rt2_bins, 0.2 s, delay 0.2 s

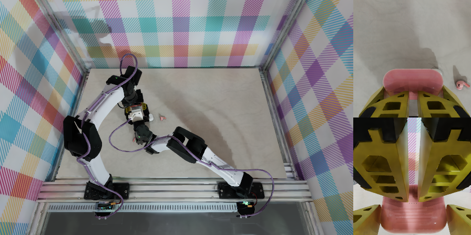R 393 191 124, 96 21 18, 21 -98 4, 60. L 397 192 152, 34 5 -94, 20 -98 2, 7. Camera -150 -24 942, 50 1 -87, 0 -100 -1

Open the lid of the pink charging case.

0 128 128 128 128 128 128 202 131 129 129 127 127 127 236
